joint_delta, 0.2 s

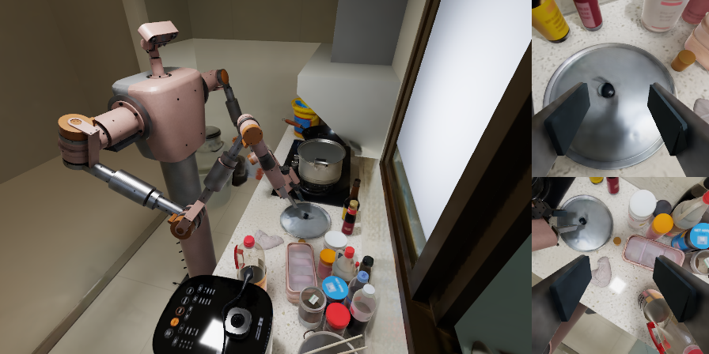R joints 154 -95 -108 -85 26 122 -1, 521 -105 351, 32 24 -92, 59 -81 0, 54. L joints -103 -85 149 -101 15 74 -43, 541 129 115, 64 -17 -75, -30 -95 -4, 50. Camera 718 -812 907, -28 78 -56, 94 34 0

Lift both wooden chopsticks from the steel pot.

R500500500500500500500499 L474520520436422545568501
